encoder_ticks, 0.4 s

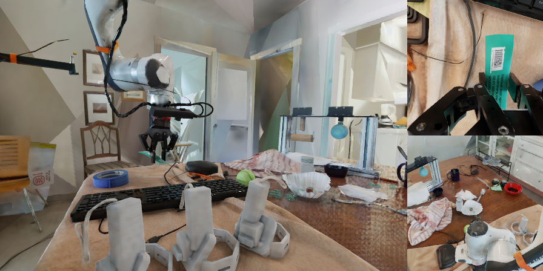R joints 7 21 17 -122 -9 141 -53, 520 230 91, -2 1 -100, -99 14 2, 32. Camera 173 -392 228, 66 75 -7, 75 -66 3
2126,2288,2238,656,1946,3652,1447,32

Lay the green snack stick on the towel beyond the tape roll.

2172,2347,2225,659,1897,3711,1503,0
